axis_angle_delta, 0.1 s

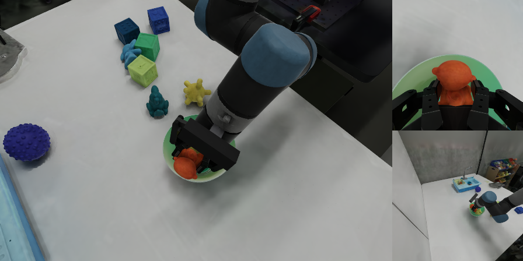R 609 146 62, 43 -13 -90, 30 -91 28, 44. Camera 713 280 533, -31 -33 -89, -75 66 1

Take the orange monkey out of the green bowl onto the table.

position: 0.0 0.0 0.0; gripper: 0.4
